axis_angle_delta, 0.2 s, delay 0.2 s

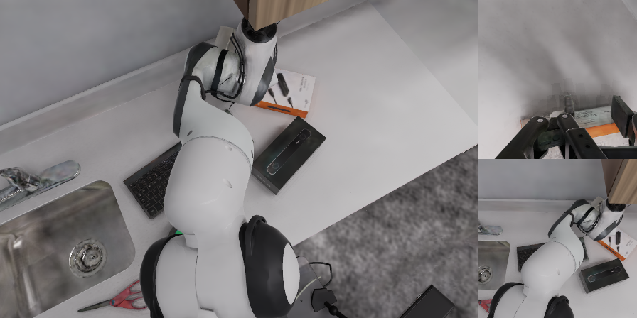R 743 -398 35, 30 -11 -95, 66 -70 28, 40. Camera 302 -132 776, 28 -15 -95, -48 -88 0

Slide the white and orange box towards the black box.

position: -2.8 -2.8 -0.1; rotation: 0.20 0.77 -0.61 2.5; gripper: 4.0
